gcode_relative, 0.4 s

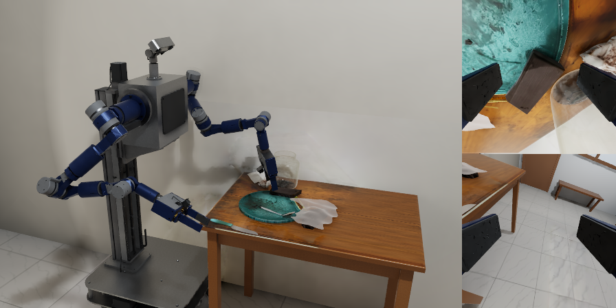R 391 -396 123, 92 1 -38, 12 -96 26, 86. L 499 158 68, 15 22 -97, -53 84 11, 86. Camera 947 -1614 875, -32 88 -34, 94 34 0

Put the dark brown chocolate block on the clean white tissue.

T2 G91 G1 X0.9 Y4.1 Z-3.8 A-0.2 B-1.1 C0.3 S85.9
